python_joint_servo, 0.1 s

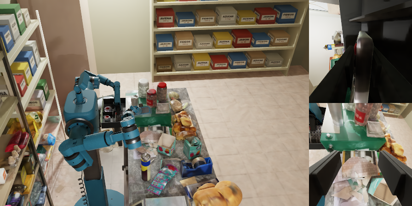R joints 21 80 150 108 57 -17 -138, 413 57 300, 23 72 -65, 97 -14 20, 52. L joints 93 26 -65 -105 53 -59 6, 213 348 76, 1 -90 -43, -1 43 -90, 18. Camera 341 -1552 1530, 8 81 -58, 100 -9 0
right.servo_j([0.366, 1.391, 2.619, 1.887, 0.993, -0.296, -2.415])
right.gripper.move(0.052)
left.servo_j([1.616, 0.455, -1.135, -1.829, 0.930, -1.038, 0.096])
left.gripper.move(0.018)

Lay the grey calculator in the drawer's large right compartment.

right.gripper.move(0.051)
left.servo_j([1.617, 0.455, -1.135, -1.829, 0.928, -1.038, 0.098])
left.gripper.move(0.000)
